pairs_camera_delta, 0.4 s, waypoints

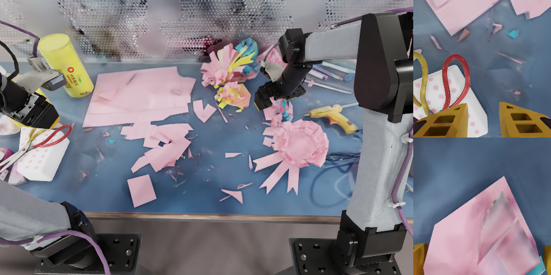R 219 -117 746, -10 37 92, 91 -34 24, 89. L -368 -42 531, 14 38 91, 89 37 -29, 22. Camera 546, -1 -59 -81

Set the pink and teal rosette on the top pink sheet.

R: position x=-33 y=-18 z=-65 rotation rx=-0.3 ry=+4.6 rz=+6.6 grip=-3 | L: position x=+79 y=-5 z=+7 rotation rx=+7.1 ry=+10.5 rz=+2.2 grip=+23
